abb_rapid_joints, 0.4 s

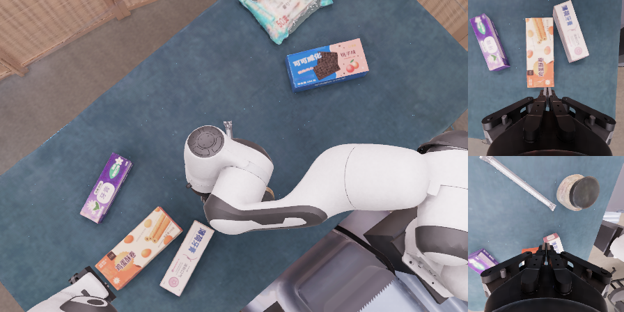R joints 19 22 21 -113 11 131 72, 444 163 162, -19 20 -96, -98 -9 17, 2. L joints 7 5 28 -135 -18 133 87, 417 494 157, 3 -21 -98, -100 -10 -1, 1. Camera 342 156 1482, 11 -8 -99, -60 -80 0
T_ROB_R: MoveAbsJ [18.9,21.5,21.0,-113.0,10.7,131.4,72.1], vmax, fine, tool0;
T_ROB_R: g_MoveTo 1.5;
T_ROB_L: MoveAbsJ [6.5,5.3,27.9,-134.9,-18.3,132.8,86.8], vmax, fine, tool0;
T_ROB_L: g_MoveTo 1.1;

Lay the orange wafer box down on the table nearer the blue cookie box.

T_ROB_R: MoveAbsJ [23.6,36.4,20.6,-97.8,8.0,130.9,75.2], vmax, fine, tool0;
T_ROB_R: g_MoveTo 0.2;
T_ROB_L: MoveAbsJ [10.5,17.1,26.8,-127.6,-27.6,132.0,95.7], vmax, fine, tool0;
T_ROB_L: g_MoveTo 0.2;
